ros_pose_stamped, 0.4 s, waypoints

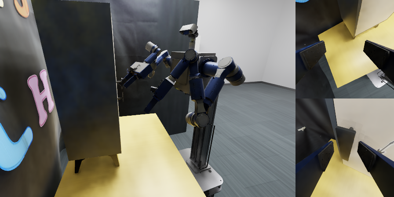R 522 110 557, 80 23 -56, 28 -96 0, 52. L 439 309 480, 53 -22 -82, -55 -82 -14, 84. Camera 673 926 768, -32 -88 -34, -94 34 0
right_pose: {position: {x: 0.5225, y: 0.1099, z: 0.5574}, orientation: {x: -0.873, y: -0.123, z: -0.467, w: 0.067}}
right_gripper: {position: 0.0517}
left_pose: {position: {x: 0.4387, y: 0.3088, z: 0.4796}, orientation: {x: 0.905, y: -0.298, z: 0.302, w: 0.025}}
left_gripper: {position: 0.0839}

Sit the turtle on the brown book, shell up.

right_pose: {position: {x: 0.4599, y: 0.0901, z: 0.5994}, orientation: {x: -0.873, y: -0.125, z: -0.467, w: 0.065}}
right_gripper: {position: 0.0519}
left_pose: {position: {x: 0.4386, y: 0.3090, z: 0.4795}, orientation: {x: 0.905, y: -0.296, z: 0.304, w: 0.027}}
left_gripper: {position: 0.0832}
